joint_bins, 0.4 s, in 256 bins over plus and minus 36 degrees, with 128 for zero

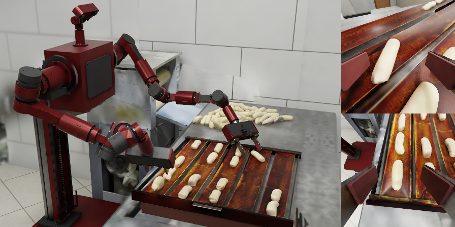R joints 161 -94 -28 -71 -34 139 -136, 529 -382 157, -4 63 -78, 100 7 1, 69. L joints -140 -118 72 -48 -6 52 44, 802 100 64, 61 -55 -56, -64 -77 5, 92. Camera 1028 -1617 860, -32 88 -34, 94 34 0

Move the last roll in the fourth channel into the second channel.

128 128 128 128 128 128 128 193 110 153 137 177 73 112 176 254
